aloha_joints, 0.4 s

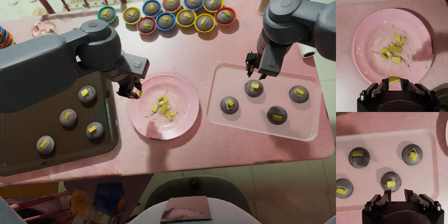R joints -131 -41 85 101 0 21 -65, 443 -235 104, -1 1 -100, 38 92 1, 29. L joints -49 -50 92 -102 -29 31 61, 429 132 107, -3 -7 -100, -93 37 0, 25. Camera 147 -23 876, 26 8 -96, -8 -99 -11
[-0.850, -0.876, 1.610, -1.783, -0.507, 0.540, 1.058, 0.25, -2.280, -0.709, 1.480, 1.764, 0.005, 0.362, -1.129, 0.28]

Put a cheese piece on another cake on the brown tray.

[-0.861, -0.854, 1.626, -1.792, -0.490, 0.519, 1.066, 0.21, -2.282, -0.729, 1.485, 1.778, 0.022, 0.317, -1.133, 0.23]
